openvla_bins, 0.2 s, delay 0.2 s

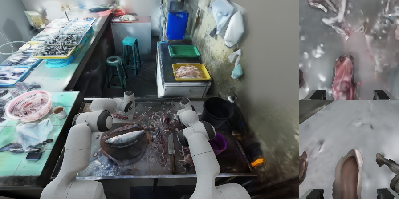R 408 124 1409, 37 39 85, 60 60 -53, 59. L -176 139 1316, -2 68 73, 6 73 -68, 53. Camera 1129, 1 -68 -73

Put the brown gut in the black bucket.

128 128 128 128 129 128 192 128 128 128 128 128 128 180
